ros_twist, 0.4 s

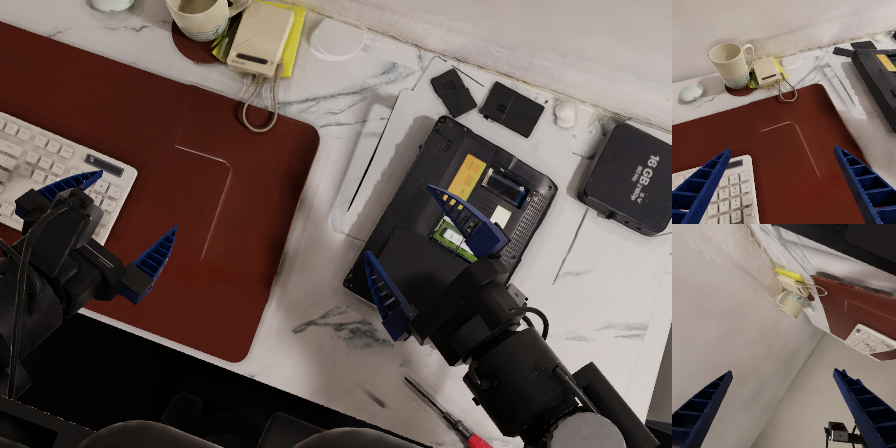R 320 20 199, 58 77 -27, -74 36 -56, 102. L 244 311 163, 79 -23 -57, -28 -96 0, 102. Camera 156 35 1075, 16 6 -98, 35 -94 0

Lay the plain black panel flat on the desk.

right_twist: {linear: {x: -0.035, y: -0.026, z: -0.071}, angular: {x: 0.01, y: 0.55, z: 0.29}}
right_gripper: {position: 0.102}
left_twist: {linear: {x: 0.000, y: 0.000, z: 0.000}, angular: {x: 0.00, y: 0.00, z: 0.00}}
left_gripper: {position: 0.102}
